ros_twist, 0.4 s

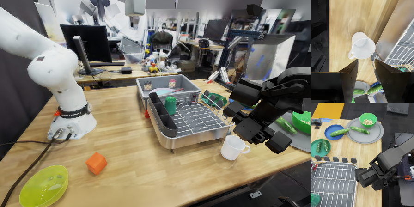R 326 164 150, 26 -18 -95, 93 29 20, 33. Camera 113 576 493, 79 -25 -56, -29 -96 2

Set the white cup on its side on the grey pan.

twist: {linear: {x: -0.038, y: -0.035, z: -0.073}, angular: {x: -0.14, y: 0.11, z: 0.18}}
gripper: {position: 0.033}
